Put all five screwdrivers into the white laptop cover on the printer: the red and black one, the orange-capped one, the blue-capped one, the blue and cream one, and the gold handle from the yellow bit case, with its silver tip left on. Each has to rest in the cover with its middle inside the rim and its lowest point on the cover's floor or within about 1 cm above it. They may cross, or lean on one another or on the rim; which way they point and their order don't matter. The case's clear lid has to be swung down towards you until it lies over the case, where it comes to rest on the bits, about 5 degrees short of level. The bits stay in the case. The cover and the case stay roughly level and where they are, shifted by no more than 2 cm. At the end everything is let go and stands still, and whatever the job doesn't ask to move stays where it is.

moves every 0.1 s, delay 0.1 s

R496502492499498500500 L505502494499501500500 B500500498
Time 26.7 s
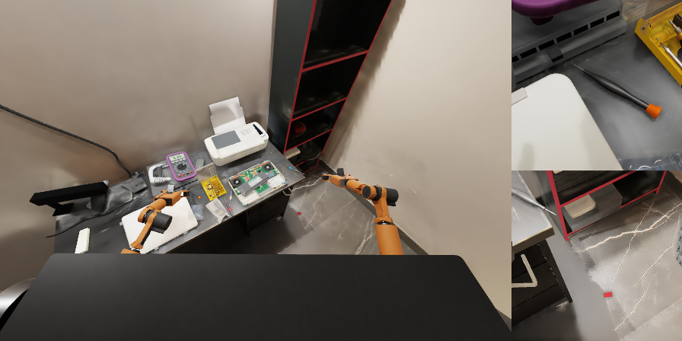C552 R601692390501567574600499500072e605649251 L400704376499566575600502499073e395652235 E500552

R493502486498496499500 L510504488497503500500
R485507470495491497493 L521507474494505501492
R477510456492487497493 L530510463492507501492
R474513448491486497488 L535513456491509501488
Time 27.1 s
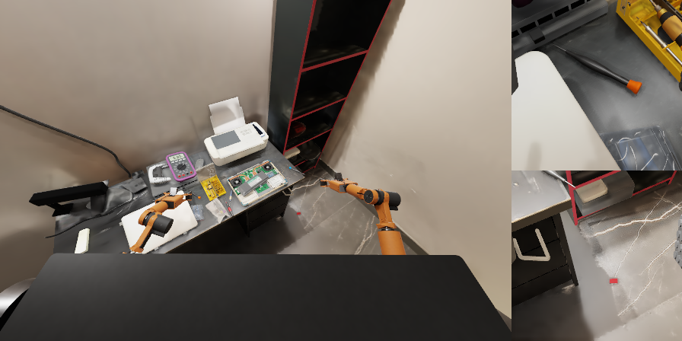C552 R593695377493573568599498513067e607649244 L408706366503572570600503492065e395652231 E500552

R473512446491485496493 L536512453490509501494
R473513445491485496490 L537511453489509501490
R473513446491485497494 L538511453490509501493
R473514445491485497490 L538509453490509500489
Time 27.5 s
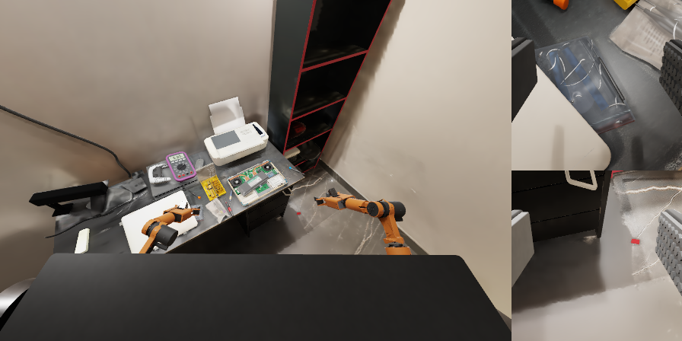C552 R580700353482582554593497536054e612649234 L424711346511581557597503478053e396651224 E500552

R473513446491485497494 L538508453490510501494
R473513446491485497490 L537507454490509501491
R473512447491485496493 L537507454490508501494
R479513457493488496492 L529509464492507501493
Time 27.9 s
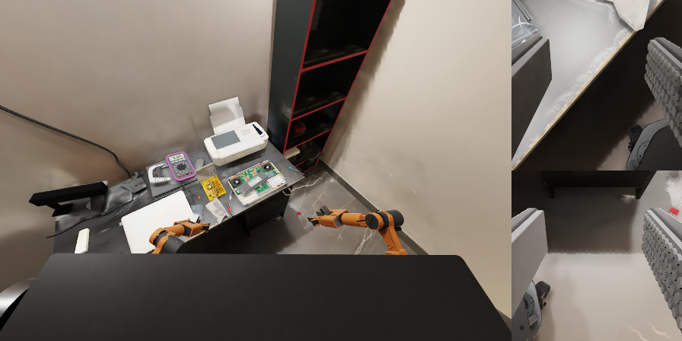C552 R567706328476590537583499556042e614649227 L440714325516589542594500465041e400651219 E500552

R485514467494491497500 L522511472493506501500e503500498
R494514482496495498500 L511512483495503501500
R500514495497499498500 L502512493497501501500
R501508499 L500507497
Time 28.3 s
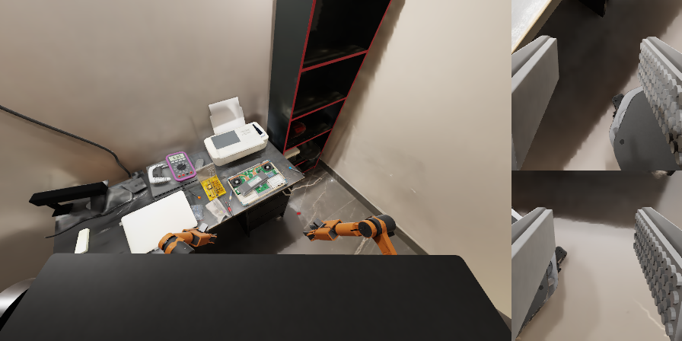C552 R563712318476593528578501563039e614649225 L446719317517592534592498460038e402651218 E500552

R501501501 L501502499
R502500502
R502500502
R502500502
hold
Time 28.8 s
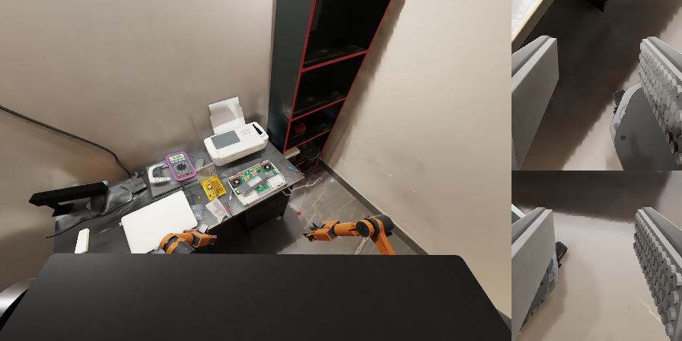C552 R563712319476593528578501563039e614649226 L446719317517593534591499460038e402651218 E500552

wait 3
B504497503
B508495506
B513492508
B515490508
B517489509
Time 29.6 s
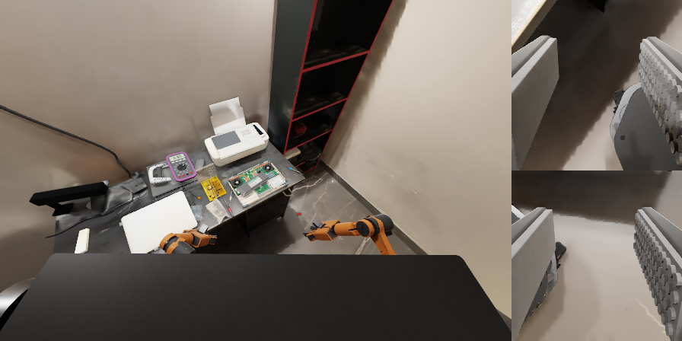C552 R563712320476593528577501563039e615649227 L446719318516593534592498460038e403651218 E500552

B517488509
B517488509
B516488509
B516489509
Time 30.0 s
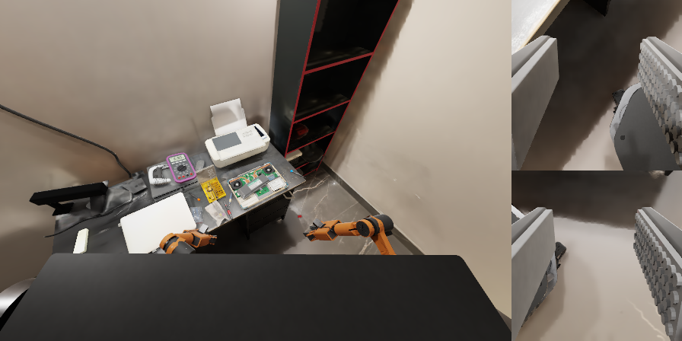C552 R565715324476593528577501564039e616652231 L447722321516593534592498461038e404655221 E500552

B516489509
B516489509
B516489509
B517488510
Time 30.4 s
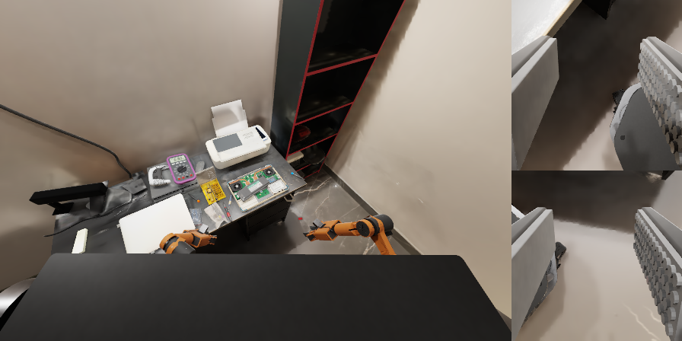C552 R564711321476593528577501564039e615648229 L446718318516593534592498461038e404650218 E500552

B517488510
B517488510
B517488509
B516489509
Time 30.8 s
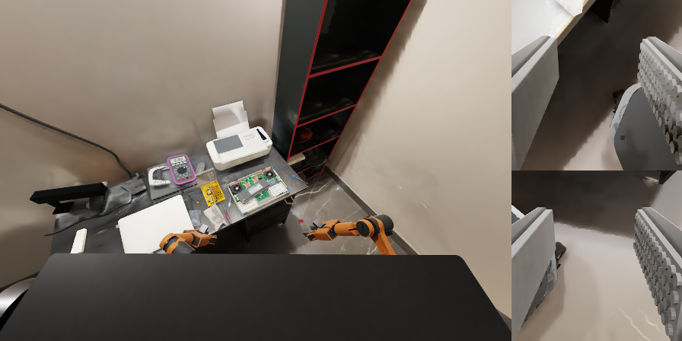C552 R567711324475593528576501565039e620648232 L449718318516593534593498462038e408650218 E500552

B516489509
B516489509
B516489509
B516488510
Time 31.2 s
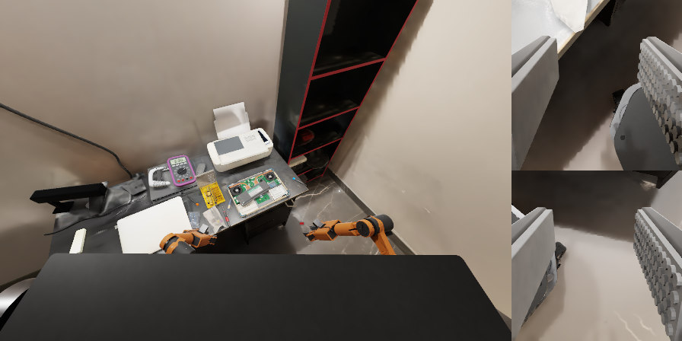C552 R562710323476593528577501564039e614647231 L445717320516593534592498461038e402649220 E500552

B516488510
B516488509
B517488509
B517489509
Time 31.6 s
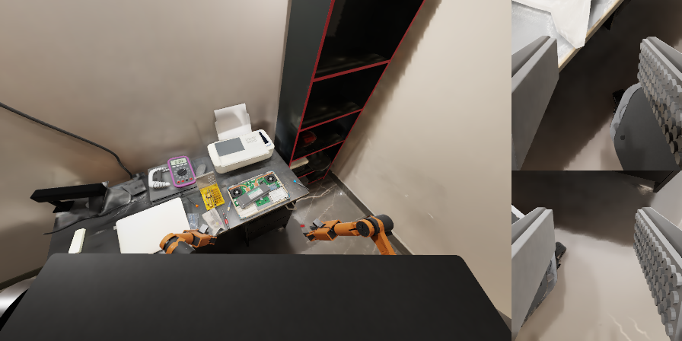C553 R565712320476593528577501564039e617649228 L448719317516593534592498461038e405652217 E500552

B517489509
B516489509
B516489509
B516488510
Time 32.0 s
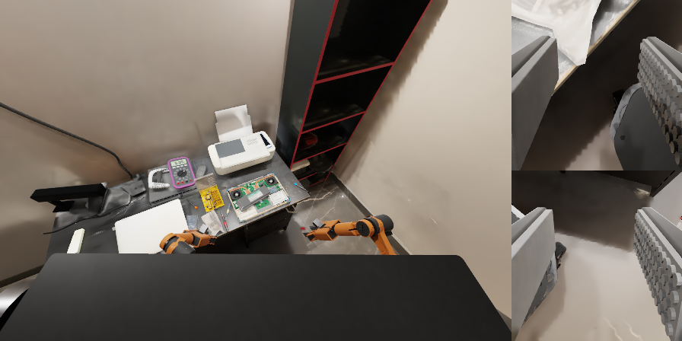C552 R563711321476593528577501564039e615648229 L445718317516593534592498461038e403650217 E500552

B516488510
B516488510
B516488509
B516489509
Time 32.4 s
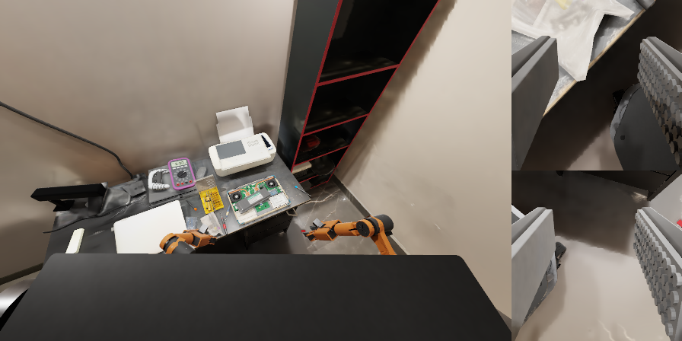C552 R565710323476593528577501564039e617648230 L448718319516593534592498461038e405650220 E500552

B516489509
B517489509
B517488509
B517488509
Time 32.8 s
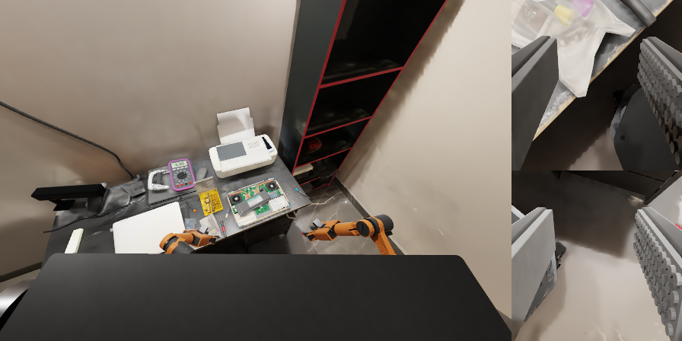C552 R566708325476593528577501564039e618645232 L449715322516593534592498460038e406648222 E500552

B516488510
B516488510
B516489509
B516489509
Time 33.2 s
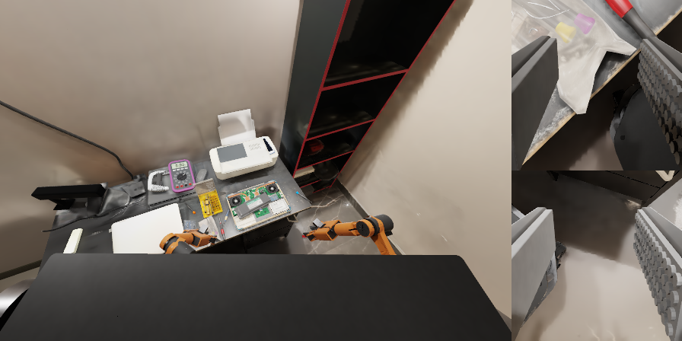C551 R559711322476593528577501563039e610648229 L442718319516593534592498460038e398650220 E500552

B516489509
B516489509
B516488509
B516488509
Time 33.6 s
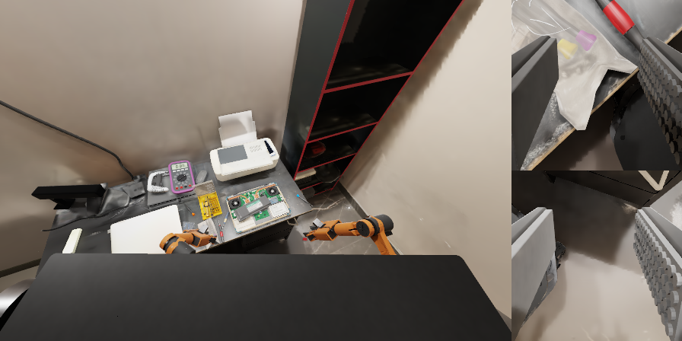C552 R566710322476593528577501564039e618647229 L449717318516593534592498461038e406649219 E500552

B516488510
B516488510
B516489510
B516489509
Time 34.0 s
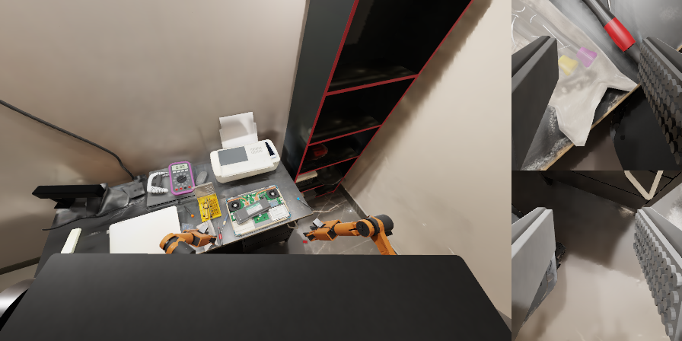C552 R566709323476593528578501563039e616646230 L448716321517593534592498460038e404649222 E500552

B516489509
B516488509
B516488509
B516488509
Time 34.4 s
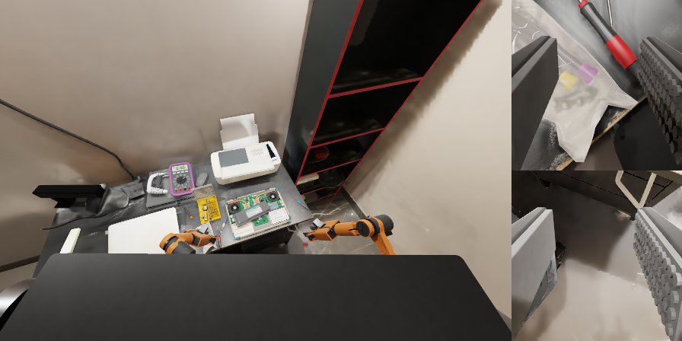C552 R560711321476593528577501564039e612648229 L443718317516593534592498461038e401650217 E500552

B516488509
B516489510
B516489510
B516489509
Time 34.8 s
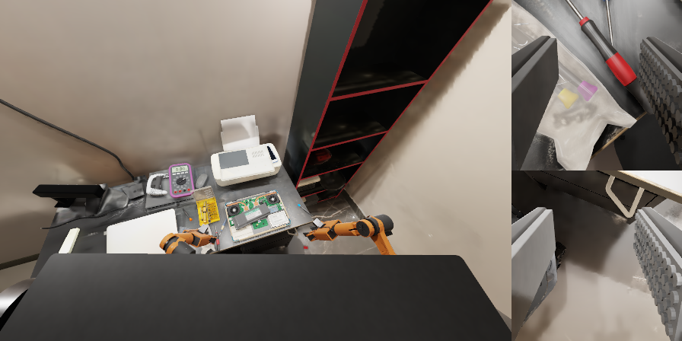C553 R566712318476593528577501563039e617649225 L449719315516593534592498460038e405652216 E500552

B516488509
B516488509
B516488509
B517488509
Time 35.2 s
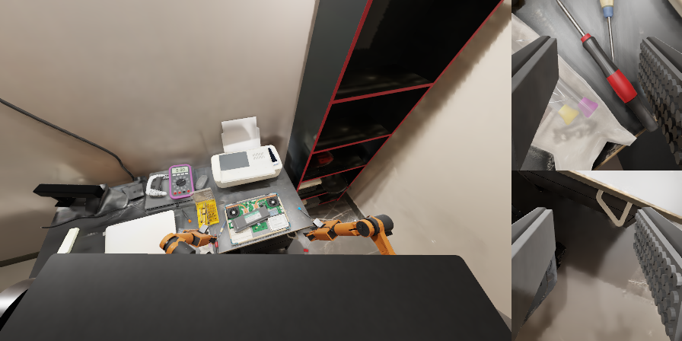C552 R567710322476593528577501564039e619647230 L450717318516593534592498461038e407649219 E500552

B516489510
B516489510
B516489510
B516488509
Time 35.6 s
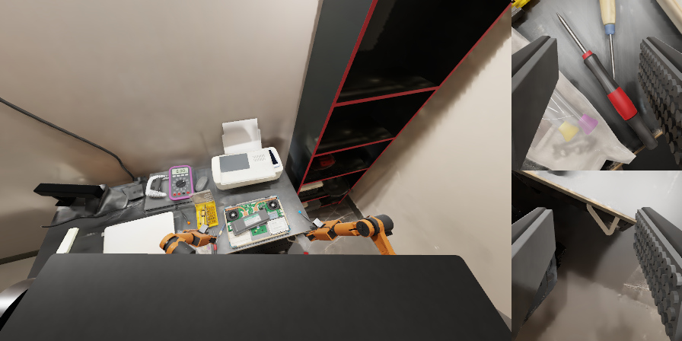C553 R566712320476593528577501564039e618649227 L449719316516593534592498461038e406652217 E500552

B516488509
B516488509
B516488509
B516489509
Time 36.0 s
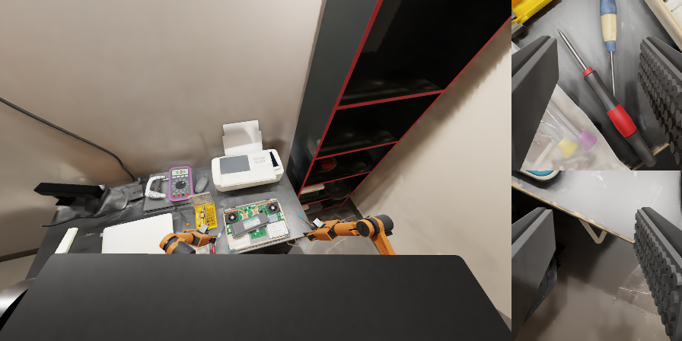C552 R566709323476593528578501563039e617646230 L449716321517593534592498460038e405649222 E500552

B516489510
B516489509
B516488509
B516488509
